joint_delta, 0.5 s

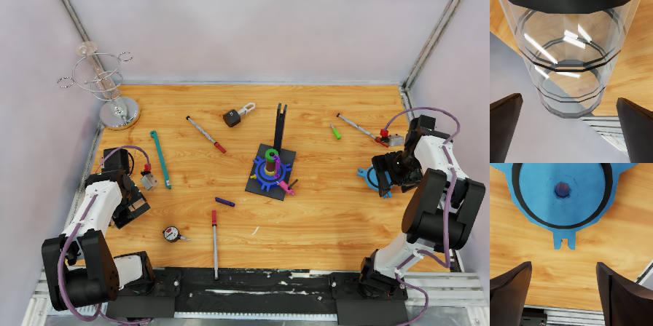R joints -20 94 65 -53 -4 -31, 265 -406 72, 13 3 -99, 19 -98 0, 66. L joints 11 69 38 -42 -18 62, 195 425 74, 20 35 -92, -70 -61 -38, 93. Camera -163 7 962, 50 3 -86, 2 -100 -2

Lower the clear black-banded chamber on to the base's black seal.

R500500500500500500501 L530558458626511537501
